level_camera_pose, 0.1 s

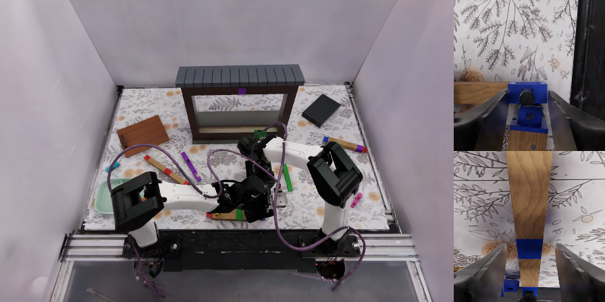R 102 927 387, -1 100 0, 100 1 6, 47. L 108 899 289, 71 70 4, 5 1 -100, 39. Camera 949, -2 86 51, 100 2 0
R525732347499600500600501506047 L527725322571570504505501400039

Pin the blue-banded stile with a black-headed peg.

L527725322571570504505501400000
